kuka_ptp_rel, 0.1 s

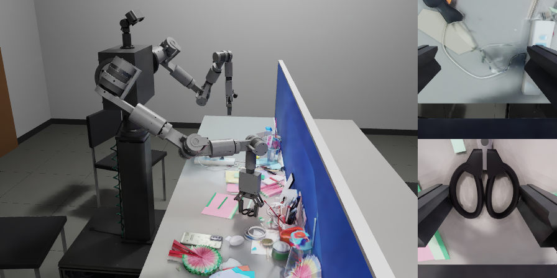R joints 147 -79 -116 -39 36 88 -40, 532 -254 8, -1 0 -100, 91 -41 -1, 61. L joints 49 68 -82 -111 -48 138 -51, 409 469 269, 4 -1 -100, 1 -100 1, 74. Camera 504 -1778 917, -9 93 -34, 100 10 0

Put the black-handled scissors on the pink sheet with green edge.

R: PTP_REL {A1 0.07, A2 0.44, A3 0.26, A4 -1.83, A5 0.05, A6 1.75, A7 0.47}
R: GRIP(19.4)
